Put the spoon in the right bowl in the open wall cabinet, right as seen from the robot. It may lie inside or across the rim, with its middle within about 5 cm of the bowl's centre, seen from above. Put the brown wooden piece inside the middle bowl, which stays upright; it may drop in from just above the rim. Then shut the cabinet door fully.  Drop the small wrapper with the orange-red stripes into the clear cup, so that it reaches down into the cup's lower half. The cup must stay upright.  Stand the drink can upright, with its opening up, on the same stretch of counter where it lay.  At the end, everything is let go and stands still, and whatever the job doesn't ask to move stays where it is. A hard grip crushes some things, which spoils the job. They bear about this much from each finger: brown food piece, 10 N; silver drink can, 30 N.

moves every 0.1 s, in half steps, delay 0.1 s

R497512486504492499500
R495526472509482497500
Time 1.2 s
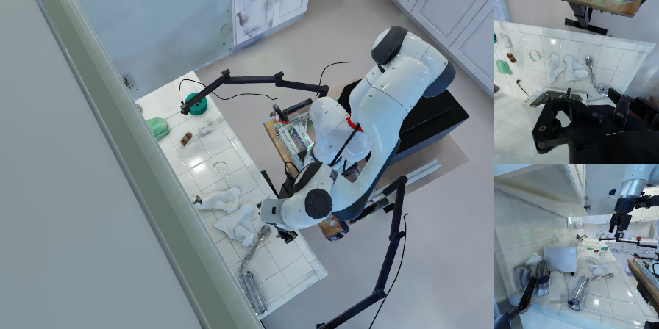C568 R515775303473596507560523424088e605680389

R488548445516466493500
R481566421523452492500
R476580401527440488500
R472590385530434485500
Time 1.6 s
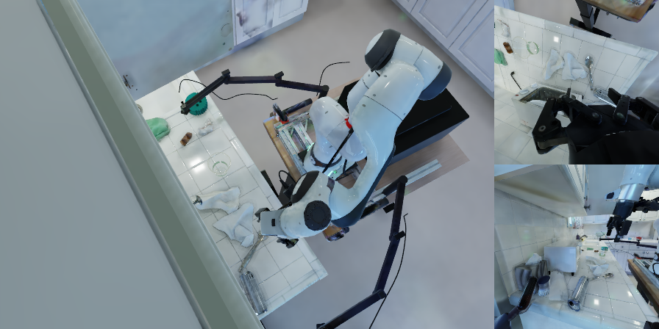C568 R515781298473596510572527436088e598678384

R468594381531430483500
R465596378533430482500
R464596376533430482500
R464596376533430482500
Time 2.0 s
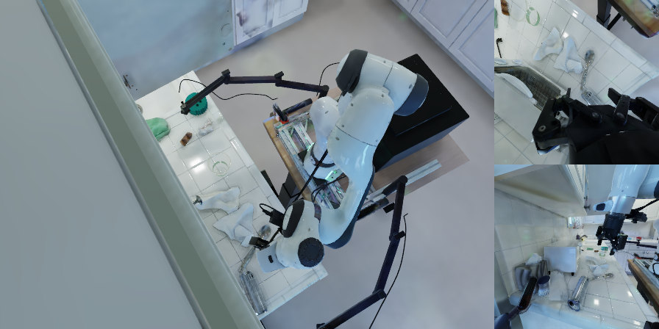C568 R512794283473595516590530468088e577676368

R465596381536432482500
R466594382536432482500
R469592382534434484500
R471588384533436485500
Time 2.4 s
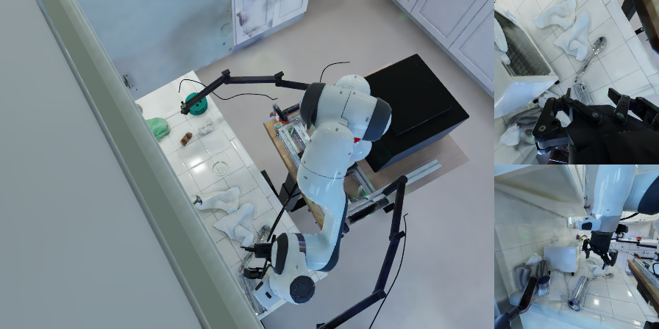C568 R508808268473594522596526506088e556683352

R473574401527448488500
R476560418524458490500
R478536446517472495500
R479514467511484497500
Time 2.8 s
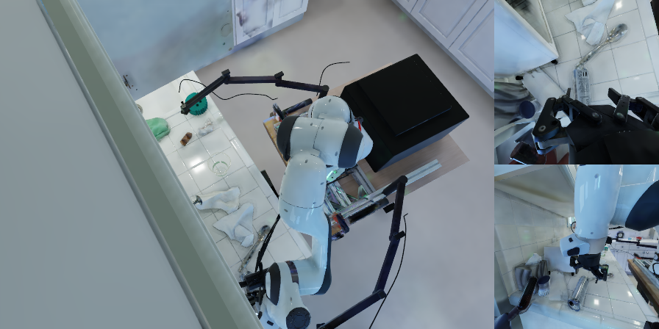C568 R507820255473593527593517533088e543695339

R480500483506492500500
R482490493504494501500
R484488498506496503500
R486490500506496503500
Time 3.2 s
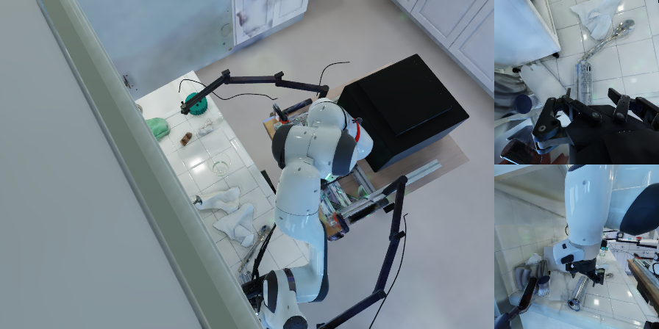C568 R506822252474593527592515537088e541698336

R489494500
R493498498
hold
hold
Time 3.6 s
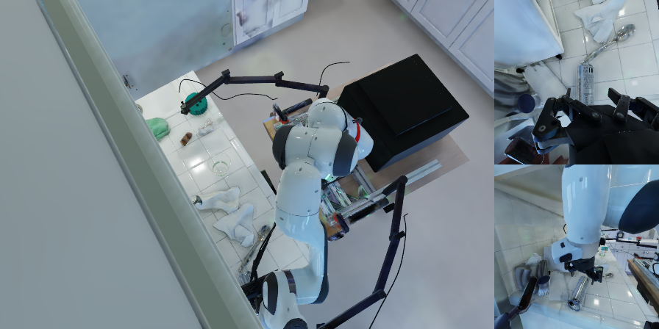C568 R504820252472592529591515539088e541699336

hold
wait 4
R499516499
R497534497
R493564496
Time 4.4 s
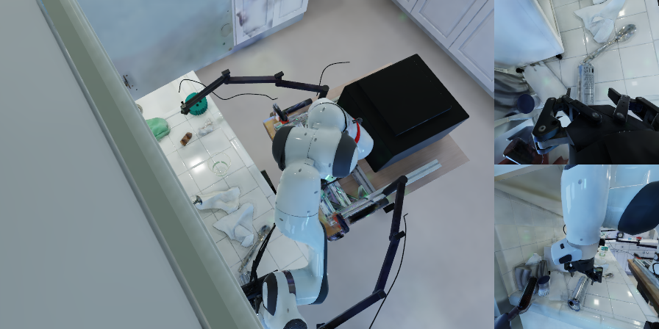C568 R504821252472591529591515539088e541700335

R490586490
R490588484
R493582482494504500500
R496562482493504501500
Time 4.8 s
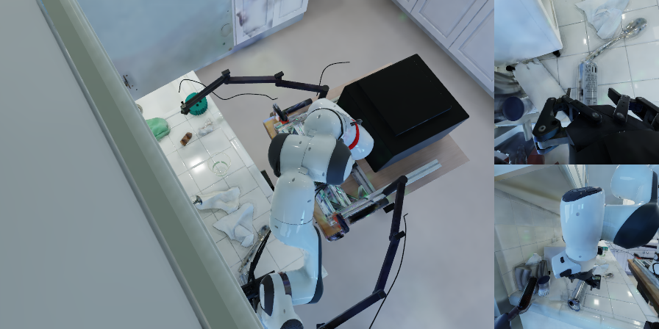C568 R503831253472591531590514541088e538704332

R497544480493504501500
R500526483493504501500
R502512484493506501500
R502506487493506501468
